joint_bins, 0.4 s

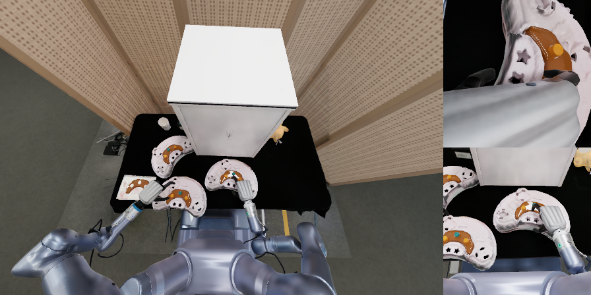R joints 20 -114 -4 -84 -73 85 -36, 306 -108 78, 21 54 -82, 95 7 29, 71, tips 4 91 124, -6 149 141, -14 88 86, -30 82 72, -47 87 67. L joints -20 -83 23 -70 100 93 -12, 271 250 128, 1 -58 -82, 89 -37 28, 74, tips -14 93 131, -8 153 141, 8 84 88, 24 83 75, 41 91 65. Camera 222 -24 901, 37 -1 -93, 0 -100 2

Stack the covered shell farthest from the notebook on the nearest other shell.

129 128 129 131 128 127 130 71 128 128 128 128 128 128 128 128 128 128 128 128 128 128 128 128 128 128 128 128 128 128 218 128 128 128 128 128 128 128 128 128 128 128 128 128 128 128
